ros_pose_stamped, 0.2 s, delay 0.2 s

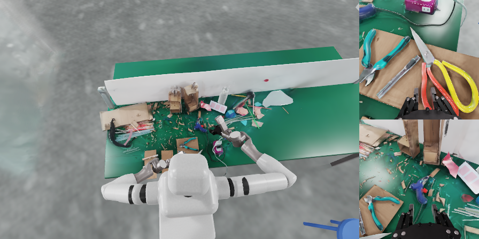R 463 -234 192, 65 41 -64, 53 -85 0, 39. L 273 -7 23, 25 -67 -70, -94 -35 0, 25. Camera -129 36 1399, 49 -2 -87, -7 -100 -1
right_pose: {position: {x: 0.4629, y: -0.2344, z: 0.1921}, orientation: {x: -0.871, y: -0.251, z: -0.406, w: 0.118}}
right_gripper: {position: 0.0387}
left_pose: {position: {x: 0.2734, y: -0.0072, z: 0.0232}, orientation: {x: 0.757, y: -0.528, z: 0.316, w: 0.220}}
left_gripper: {position: 0.0249}

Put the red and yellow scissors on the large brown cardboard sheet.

right_pose: {position: {x: 0.4627, y: -0.2343, z: 0.1921}, orientation: {x: -0.871, y: -0.251, z: -0.406, w: 0.118}}
right_gripper: {position: 0.0400}
left_pose: {position: {x: 0.2714, y: -0.0041, z: 0.0323}, orientation: {x: 0.757, y: -0.529, z: 0.314, w: 0.221}}
